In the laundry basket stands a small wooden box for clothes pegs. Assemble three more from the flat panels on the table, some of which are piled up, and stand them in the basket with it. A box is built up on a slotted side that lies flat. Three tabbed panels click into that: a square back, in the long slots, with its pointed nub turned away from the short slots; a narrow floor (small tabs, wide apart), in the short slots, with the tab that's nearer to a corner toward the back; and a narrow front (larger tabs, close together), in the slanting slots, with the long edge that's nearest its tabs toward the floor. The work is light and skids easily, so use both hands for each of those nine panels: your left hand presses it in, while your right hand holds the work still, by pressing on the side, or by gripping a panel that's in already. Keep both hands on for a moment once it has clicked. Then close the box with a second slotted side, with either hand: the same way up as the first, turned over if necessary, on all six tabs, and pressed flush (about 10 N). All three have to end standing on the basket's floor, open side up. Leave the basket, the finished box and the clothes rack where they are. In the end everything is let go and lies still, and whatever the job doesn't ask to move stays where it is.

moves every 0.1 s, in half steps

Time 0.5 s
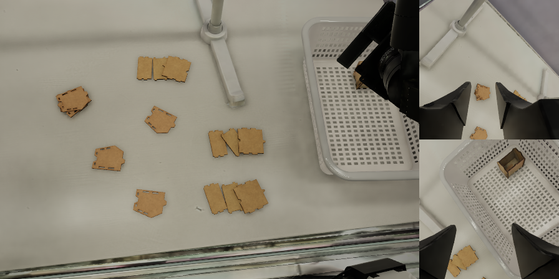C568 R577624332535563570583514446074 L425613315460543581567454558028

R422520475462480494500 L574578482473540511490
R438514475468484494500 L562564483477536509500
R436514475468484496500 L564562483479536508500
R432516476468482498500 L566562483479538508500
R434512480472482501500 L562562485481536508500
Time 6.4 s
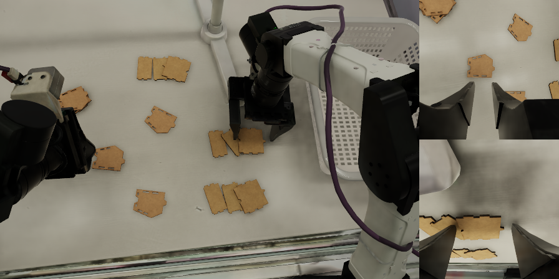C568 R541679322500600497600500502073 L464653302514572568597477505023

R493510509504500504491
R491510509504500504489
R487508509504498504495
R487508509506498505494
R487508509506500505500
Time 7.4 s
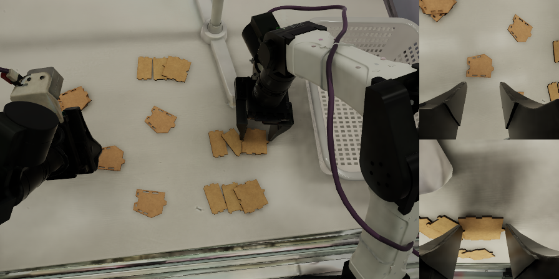C568 R542679322500600496600500501057 L465653302513572569596475508044

R487510509506500505486 L538476516521462470500
R487510509504500504486 L560470517529458461500
R487508509504500504490 L572464518531454455500
R487504505 L579462517534452449500
R490498499500500504490 L579464517532452447500
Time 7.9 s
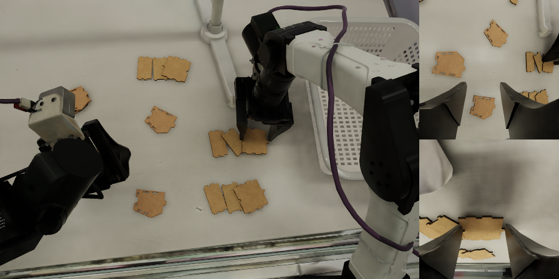C568 R542679322500600496600500501057 L479652300513562578588457519044

R481476492495502508490 L577466517532450445500
R474454485491504511490 L577464517531450443500
R452434479486508519490 L571464516530454445500
R436418479483510524490 L564460517528456447500
R432416478483512522490 L554454520526460451500
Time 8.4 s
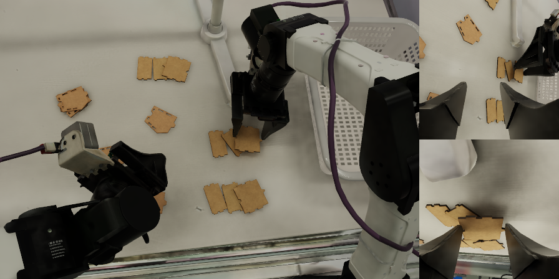C568 R538675321493599493600507499057 L492653298510550586574438528044

R425416471481512524490 L552450518525464453500
R421420465477512524490 L557448516525468453500
R421422465477512524490 L555452514523470456500
R437436471480510520490 L543458513518476464500
R445446474482508516490 L541460513517478470500
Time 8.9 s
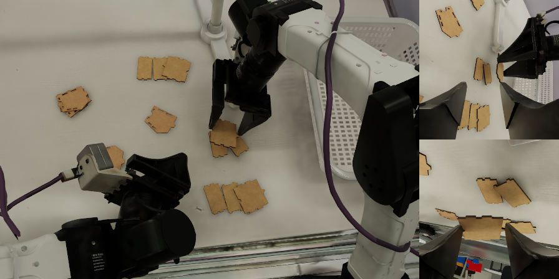C568 R523664319476596485597523492057 L502651298506540591555422531044

R452452477483508512490 L537464510515482474500
R454454481485506512490 L539468508515484477500
R458454481489504511490 L534472506512486479500
R466456482491504509490 L527472507512488481500
R474462483491504505490 L521474508510490485500
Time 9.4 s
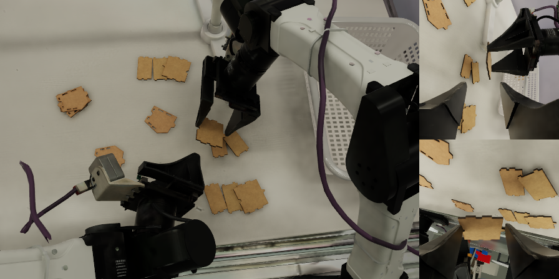C568 R517660317469593481595530488057 L508650298504536593546417530044

R477464487493502505490 L521476508510490487500
R479466490496502504490 L523476507507492489500
R481470490 L526478505507494491500
R481470490496500504490 L526482503507494493500
R481472490 L520484504507494495500
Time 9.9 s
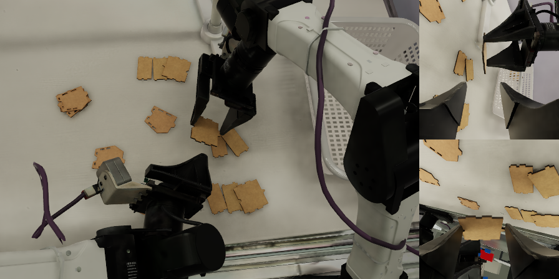C568 R515658317466592480594532487057 L511649297505535594542414529044

R485472490 L513484506507494495500
R489474489 L507482507506494497500
R491474489 L505480509506494497500
R491474489 L505482509506494499500
R491474489 L505482509506494499500
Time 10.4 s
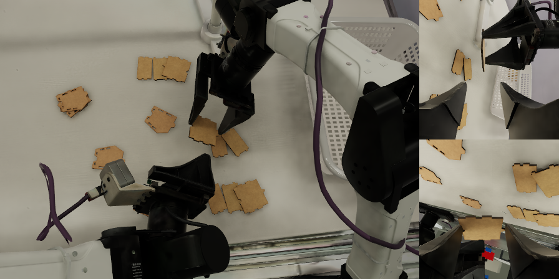C568 R514657317466592479594532487057 L512648298504533594541414529044

R493478491 L505484507504496498500
R497484492 L500492504
R500490496
R502494498
R500494502
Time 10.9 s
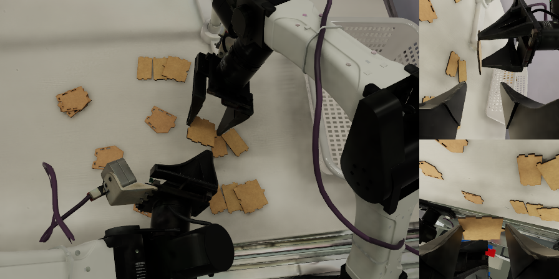C568 R513656316466591477594531486057 L513647298503532595540413528044

R500496502
R500496502
R500496504
R500496502
R500496502
R500496502
R500496502
R500496502
R500496502
R500496502 L504500502500502498500
R500496502 L509498505498504498500
L512500517498506496500
L513502526497508494500
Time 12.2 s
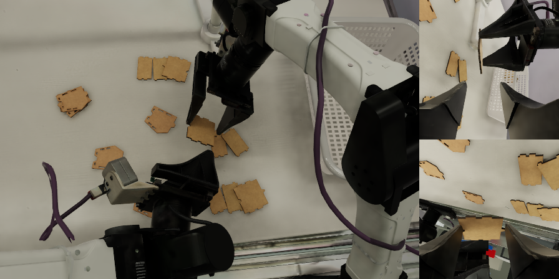C568 R513655316466591478594532487057 L513646299504532595541413528044

L510506537497508492500
L505514543497506494500
L507516529496508496500
L509518525496508498500
L510518521498506498500
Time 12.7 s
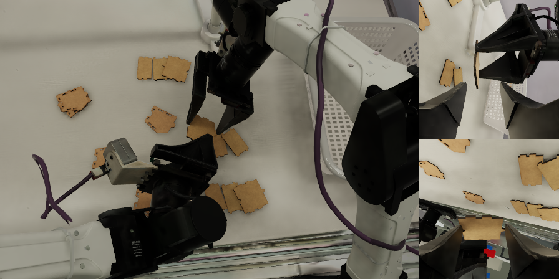C568 R513655316466591478594532487057 L513647306505533594539412528044

L507518523
L506516517
L504512515
L504510515498504498500
L502514514
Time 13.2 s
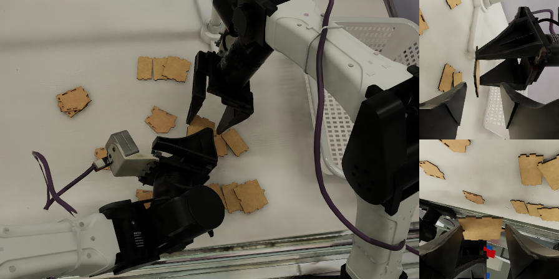C568 R513655316466591478594532487057 L513648309504533594539412529044

L501516510
L503512506
L506510505498504498474
L504510502498504498474
L504512502498502498477
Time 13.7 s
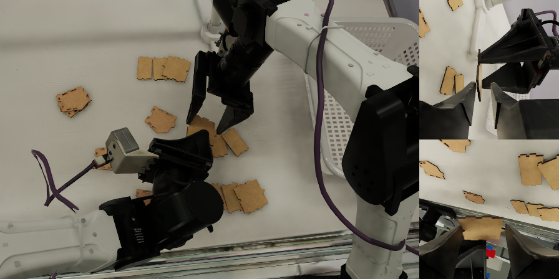C568 R513655316466591478594532487057 L513649310504533594540413529019

L504512502498502496495
L504514502498502498492
L504514502498502498494
L502510500500502498494
L500506500
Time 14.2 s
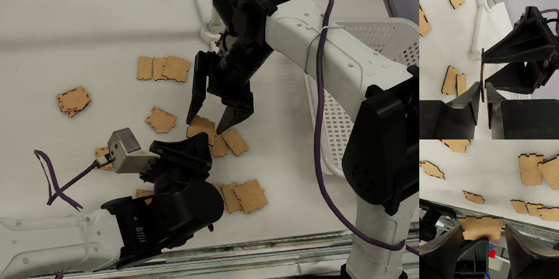C568 R513655316466591478594532487057 L513651311505534594540413529006

L500506500
hold
L500504502500502498495
L500504500498502500495
hold
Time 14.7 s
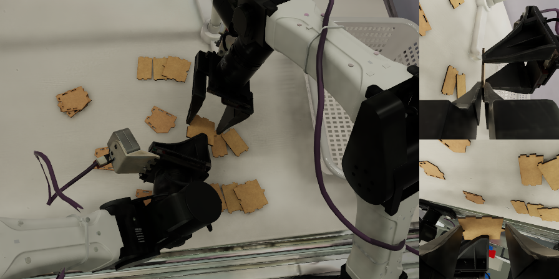C568 R513655316466591478594532486057 L513651311505533594539413529003

hold
hold
hold
R500502500500500500514
R500502500500500500513
R500502498500500500511
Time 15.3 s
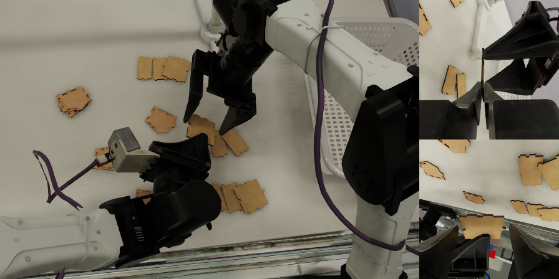C568 R513655316466591479594532486068 L514651311506534594539413529002

hold
hold
hold
L498496500
R504492500498498500500 L498494500
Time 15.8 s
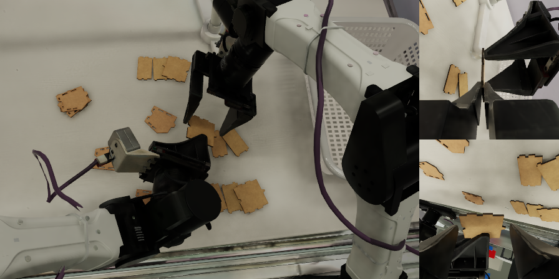C568 R513655316466591478594532486069 L513652311506535593540413530003

R510488499496498498500 L500494500
R509478513502494504500 L498502498500500500498
R505468529509490509500 L496508496496502502498
R492470537520484520500 L487520489484506502498
R486478537525478527500 L478530481471512505498
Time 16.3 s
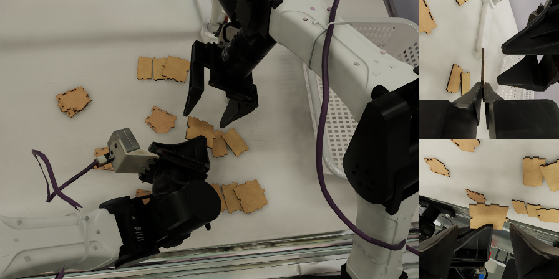C568 R513651318463591481593537493069 L513654310507538592541415532003

R480494520529474531500 L464528476458514501498
R471496509532470536500 L453520475448514496498
R468496500536466536500 L445518472442512494498
R462488502542464539500 L441524467436510495498
R457486505546464541500 L440530463434508497498
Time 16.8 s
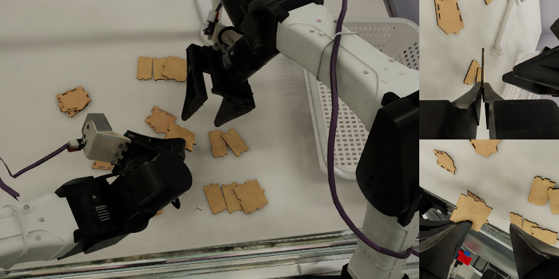C568 R511653318450586488585551514069 L502654308511561578540425553003

R452490499546462541500 L442530459432506496498
R450490498548462540460 L448516462434502495498
R448490500550462540460 L456502465437498491498
R449488502550464540460 L457494467437494491498
R449486502552464540469 L453494467439492491498
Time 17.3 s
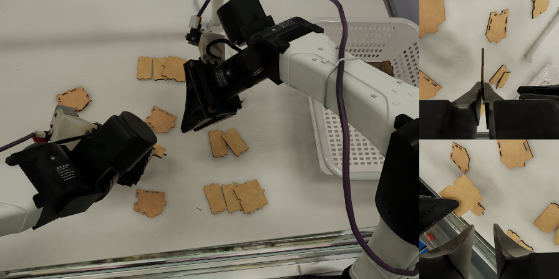C568 R505655315437577495569559542019 L490657306509585551535449578003

R449484504554464540474 L452496464438488493498
R447484502554464538489 L450496464440486495498
R445482502556464538500 L452496464440484497498
R447480502556466538500 L451498466442482499498
R447480502558466539500 L449504466441480503498
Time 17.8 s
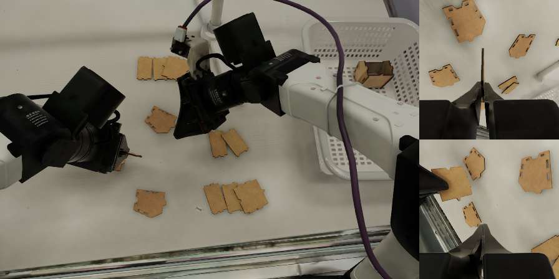C568 R500657313425566500549556567000 L478657304505597523524476594003

R449478504558466537500 L447502466441478503498
R447476504560468537500 L456504479449478502498
R447476502560468537500 L463504490460478501498
R450476500562468537500 L477516493470482501498
R448474500562468537500 L486524496478488500498
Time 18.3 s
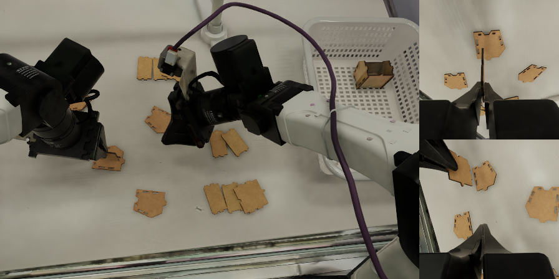C568 R494659310415553503528540587000 L469660304500600501510500599003

R448472500564470537500 L495524493484492498498
R450470498564470537500 L499520490488496497498
R450472498564472535500 L501512490490496497498
R452470499562474535500 L501510490492498497498
R450478500555478532500 L501508490492498497498
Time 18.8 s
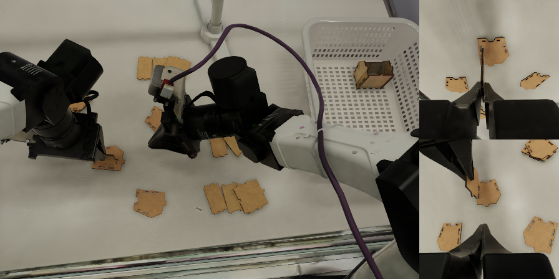C568 R488659308408538502509515599000 L468662304499600497508503600003

R450492498547482527500 L501508490492498497498
R447512502534488520500 L501508490492498497498
R445536502521492512500 L501508490492498497498
R447548504511496507500 L501508492492498499498
R453544509509500505500 L501506494
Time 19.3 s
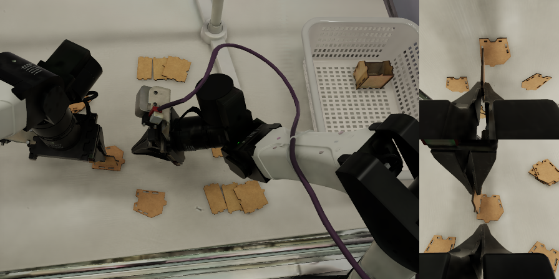C568 R480663306405531499500502600000 L469663304500600495508505600003

R456530517509502505500 L502502496
R461510522509504507500
R463504524509504507500
R465504522507504507500
R466510518506504505500
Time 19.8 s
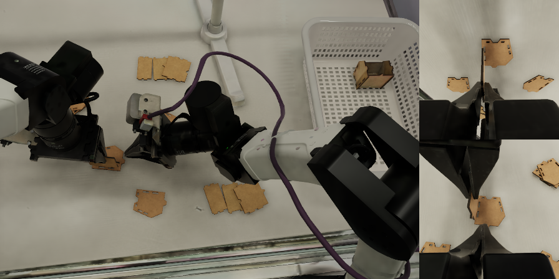C568 R477667306405530499499500600000 L469663303500600493507507600003

R468514517504504502500
R470512515
R470510515 L502496502
R472510515504502504500 L502496504
R474508515 L502496504
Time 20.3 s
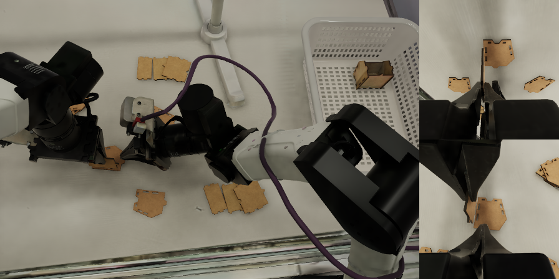C568 R474670306405531498498501600000 L468663303500600493507507599003

R478506516 L502496504
R480500514504504504500 L502496504
R480498514504504504500 L502496504
R480498514504504504500 L502498504
R480498514504504504500
